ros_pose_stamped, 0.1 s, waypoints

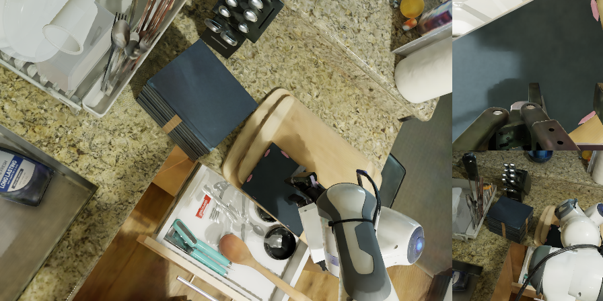R 535 -279 100, 36 22 -91, 77 48 42, 46. Camera 425 240 1000, 19 -35 -92, 3 -93 36
pose: {position: {x: 0.5352, y: -0.2792, z: 0.0999}, orientation: {x: 0.476, y: 0.853, z: 0.188, w: 0.104}}
gripper: {position: 0.0458}

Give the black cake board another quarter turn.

pose: {position: {x: 0.4831, y: -0.2441, z: 0.1091}, orientation: {x: 0.504, y: 0.804, z: 0.259, w: 0.178}}
gripper: {position: 0.0456}
